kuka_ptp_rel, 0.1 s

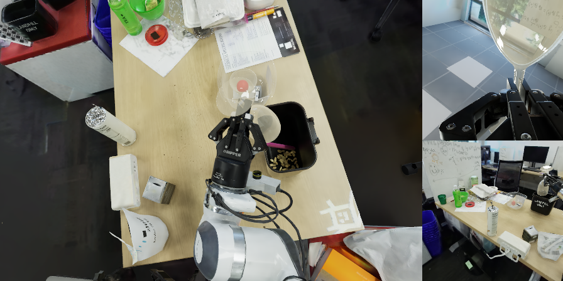R joints -93 48 56 -137 140 103 138, 606 -263 345, 91 -22 34, 32 90 -28, 9. Camera 386 -284 825, 29 17 -94, 3 -99 -17

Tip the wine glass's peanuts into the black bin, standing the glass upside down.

PTP_REL {A1 1.04, A2 0.67, A3 -0.08, A4 -0.54, A5 0.37, A6 0.03, A7 1.02}
GRIP(0.4)
